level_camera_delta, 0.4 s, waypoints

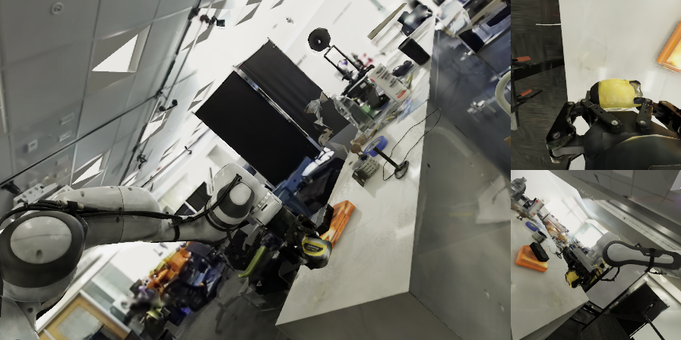R -117 333 797, 0 100 -7, 60 5 80, 82. Camera 405, -7 6 100, 67 74 0

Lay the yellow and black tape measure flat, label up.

R561489447472506461460
